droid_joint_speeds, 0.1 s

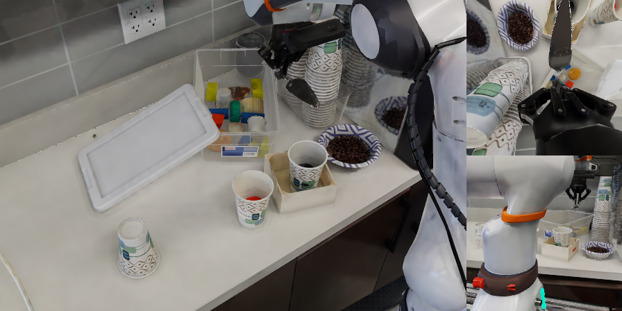R joints 9 20 -21 -112 12 133 -17, 622 -101 203, 6 1 -100, 2 100 2, 8. Camera -212 526 1021, 59 -35 -73, -51 -86 0

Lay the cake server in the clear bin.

[0.13, 0.27, -0.03, 0.29, -0.01, 0.13, 0.69, 1.00]
